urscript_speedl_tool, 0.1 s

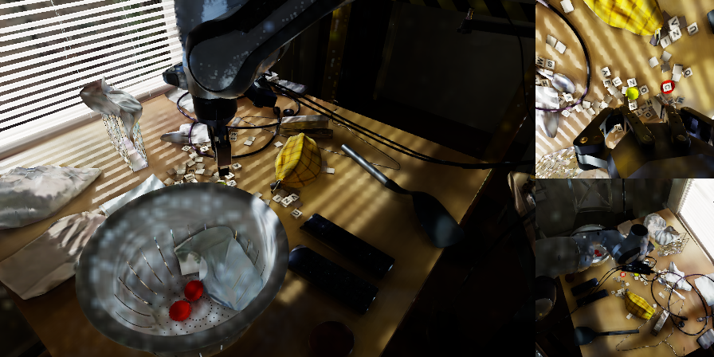R -93 453 582, 1 100 1, 28 0 -96, 48. Camera 529, 0 65 76, 100 -1 0

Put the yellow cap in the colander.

speedl(in_tool([0.002, -0.008, 0.022, 0.00, 0.00, 0.00]), a=5)
rq_move(117)
